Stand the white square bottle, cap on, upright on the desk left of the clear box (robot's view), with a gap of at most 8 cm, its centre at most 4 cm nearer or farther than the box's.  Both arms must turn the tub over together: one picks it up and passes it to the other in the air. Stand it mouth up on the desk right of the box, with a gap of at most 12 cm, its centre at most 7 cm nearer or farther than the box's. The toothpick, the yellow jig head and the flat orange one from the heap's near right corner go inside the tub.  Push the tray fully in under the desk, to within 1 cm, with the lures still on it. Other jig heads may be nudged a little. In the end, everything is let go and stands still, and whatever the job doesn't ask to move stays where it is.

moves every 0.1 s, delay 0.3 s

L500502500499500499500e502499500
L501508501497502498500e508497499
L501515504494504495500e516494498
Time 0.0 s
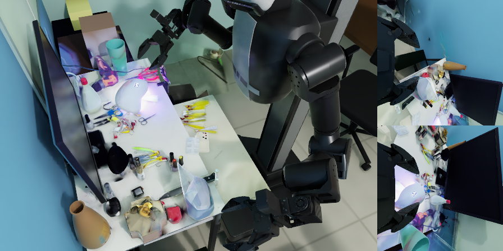C550 R446709510435558451440501580093e560700542 L519711332419559504502496600092e613698396

L502524507491506493500e524490497
L501529513489508492500e530485497
L503535519489510491500e535481496
L503539528490512492500e537476494
L505543537491513494500e539471494
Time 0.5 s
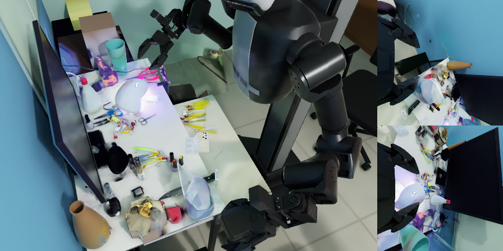C550 R446709510435558451440501580093e560700542 L519718333423564501508507599092e619695395

L509545548493514495500e539467493
L514545558496514496500e537463492
L519543566500513498500e533460490
L525539572504511499500e530458489
L533535574506507499500e525458489
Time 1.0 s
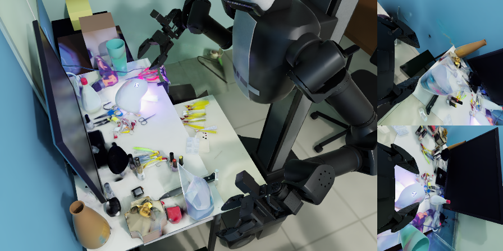C550 R446709510435558451440501580093e560700542 L521738352430571505531524592092e639680391

L538528574509504500500e521458489
L542520572511502499500e516460488
L544515563511499498500e512463488
L542508555511497498500e508467489
L539505545510496497500e505472490
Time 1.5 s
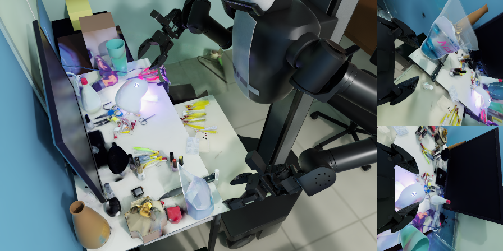C550 R446709510435558451440501580093e560700542 L532751383429568517539518590092e650662387

L534503535508496497500e503477491
L526501525506496497500e501484493
L517501515504498498500e501490496
L507500508e500496498
L502501502
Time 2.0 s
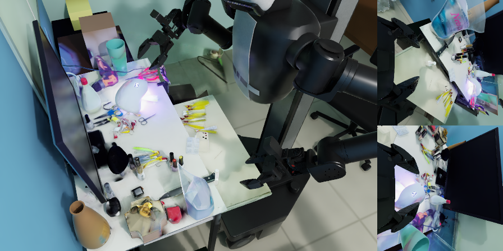C550 R446709510435558451440501580093e560700542 L550754405429567523533503594092e654648382

hold
hold
hold
L497504501500499499481
L492508502500498499481
L488509503500498501484
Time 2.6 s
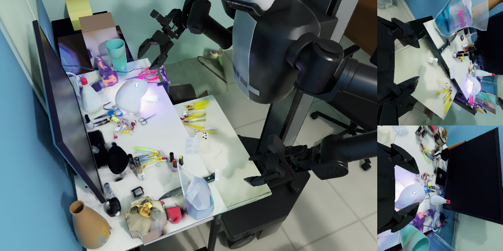C550 R446709510435558451440501580093e560700542 L552754408429567524532500595092e654646381

L488510502500497501493
L490511502
L489509502500498500500
L489510502500498500500
L489509502500498500500
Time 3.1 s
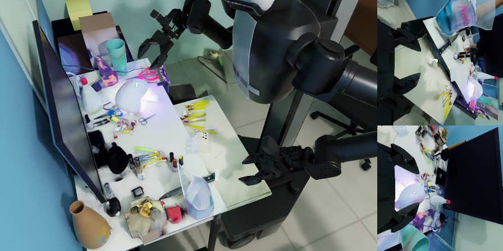C550 R446709510435558451440501580093e560700542 L548758409429567521528500596073e653652382

L489509502500498500483
L489509502500498500483
L489510502500497500486
L489510502500497501494
L489510503
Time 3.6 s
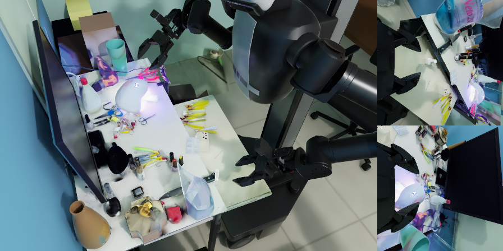C550 R446709510435558451440501580093e560700542 L543763409428567519525500597066e651659384

L489510502500498500500
L488510502
L489509502500498500500
L490509502500498500495
L490509503500499500495
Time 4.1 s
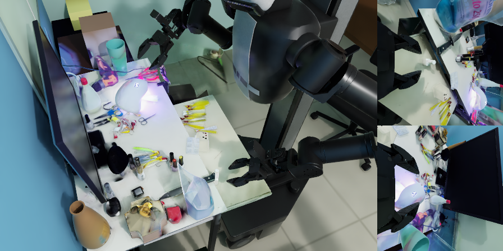C550 R446709510435558451440501580093e560700542 L538768410427567516521500598057e648667388

L489510502
L488510502
L488510503
L489509503
L489510503
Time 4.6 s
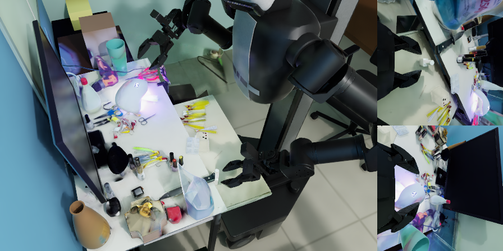C550 R446709510435558451440501580093e560700542 L532774411427567514519500598052e644674391

L490509502500499500500
L493506502
L495504502
L497503501500500500460
L499501500500500500460
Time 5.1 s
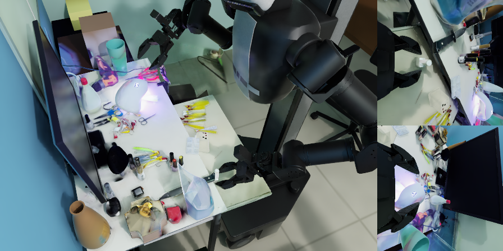C550 R446709510435558451440501580093e560700542 L527778412427567514518500598052e641679393

L500500500500500500460
L500500501500500500469
L500500501500500500468
L500500501500500500468
L500494501
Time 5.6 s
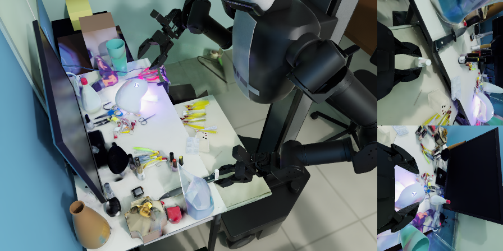C550 R446709510435558451440501580093e560700542 L526779412427567513518500598032e640680393

L501488502
L501484501
L501484500
L501485500
L500485501500501501490
L501485501
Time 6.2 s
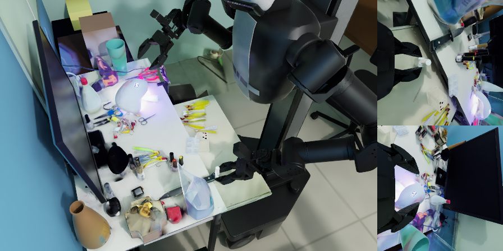C550 R446709510435558451440501580093e560700542 L527774413427567514518500598032e642678393

L501487500
L500487500
L499486501
L498484501
L498484501500501500490
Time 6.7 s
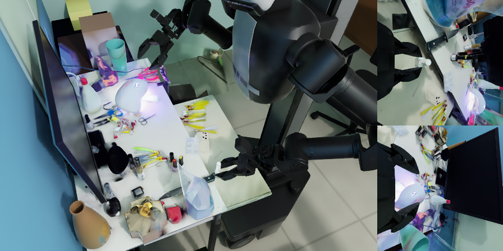C550 R446709510435558451440501580093e560700542 L527767414427567514519500598032e644674391

L498484501
L498484501
L498484502
L498487501
L498486501500501500490
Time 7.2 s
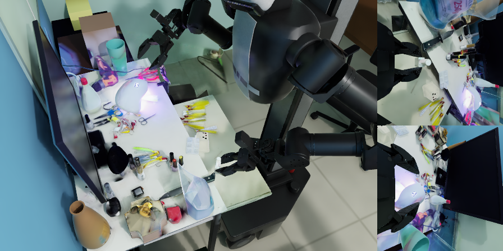C550 R446709510435558451440501580093e560700542 L527760415427567515520500598032e646671389

L499486501
L498484501
L499484502
L498484502500501501490
L498484502
